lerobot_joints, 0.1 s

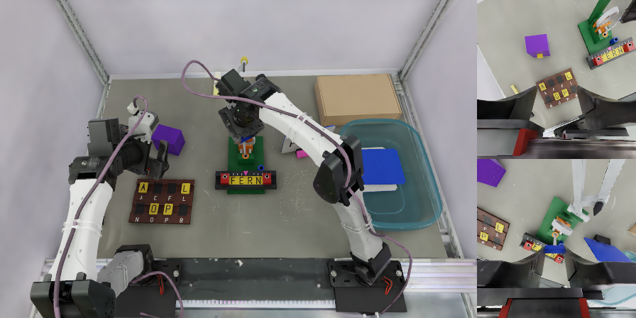R joints 44 128 130 -68 7 13, 364 27 155, 34 19 -92, 49 -87 0, 43. L joints 2 58 57 -47 18 19, 265 276 201, 65 -29 -71, -40 -91 0, 91. Camera -167 8 959, 49 4 -87, 1 -100 -4
{"right_j1.pos": 43.8, "right_j2.pos": 128.1, "right_j3.pos": 129.6, "right_j4.pos": -68.4, "right_j5.pos": 6.7, "right_j6.pos": 12.9, "right_grip.pos": 47, "left_j1.pos": 2.5, "left_j2.pos": 57.6, "left_j3.pos": 56.8, "left_j4.pos": -46.8, "left_j5.pos": 18.3, "left_j6.pos": 19.4, "left_grip.pos": 99}

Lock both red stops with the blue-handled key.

{"right_j1.pos": 43.7, "right_j2.pos": 128.5, "right_j3.pos": 129.2, "right_j4.pos": -68.4, "right_j5.pos": 6.7, "right_j6.pos": 12.9, "right_grip.pos": 36, "left_j1.pos": 2.5, "left_j2.pos": 57.6, "left_j3.pos": 56.8, "left_j4.pos": -46.8, "left_j5.pos": 18.3, "left_j6.pos": 19.4, "left_grip.pos": 100}
